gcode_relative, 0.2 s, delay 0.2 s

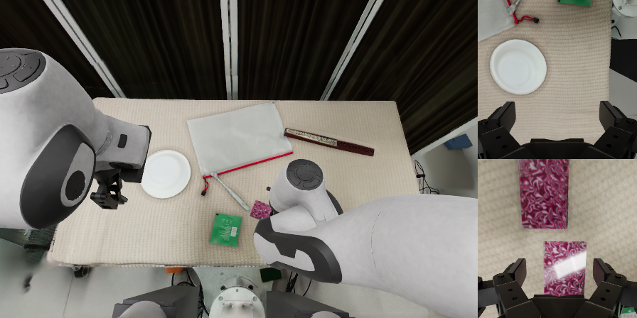R 338 -104 50, 0 0 -100, -95 32 0, 70. L 328 253 312, 1 2 -100, -100 1 -1, 85. Camera 164 26 835, 39 -1 -92, 5 -100 3

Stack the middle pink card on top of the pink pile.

T1 G91 G1 X0.1 Y7.7 Z0.5 A0.0 B0.0 C0.0 S69.9
